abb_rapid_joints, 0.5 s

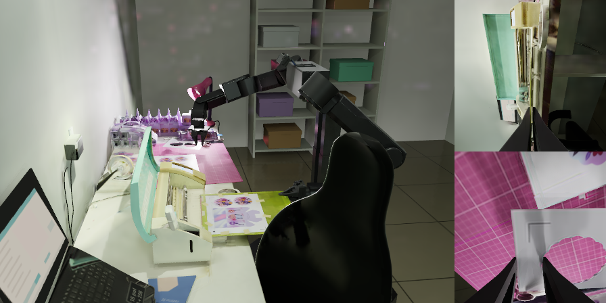R joints -56 53 72 -63 -45 58 56, 442 -403 50, 0 -3 -100, 95 -30 1, 29. L joints -49 -14 -10 94 -88 46 -14, 134 222 36, 100 -1 0, 0 0 -100, 2. Camera 502 1789 805, -9 -94 -34, -100 9 0
T_ROB_R: MoveAbsJ [-55.9,52.8,72.0,-63.3,-45.4,57.6,56.3], vmax, fine, tool0;
T_ROB_R: g_MoveTo 29.1;
T_ROB_L: MoveAbsJ [-48.7,-13.9,-9.7,94.4,-87.6,45.7,-14.1], vmax, fine, tool0;
T_ROB_L: g_MoveTo 1.7;

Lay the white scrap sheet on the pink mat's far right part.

T_ROB_R: MoveAbsJ [-64.2,45.0,75.3,-47.4,-2.1,74.3,12.6], vmax, fine, tool0;
T_ROB_R: g_MoveTo 24.9;
T_ROB_L: g_MoveTo 0.0;
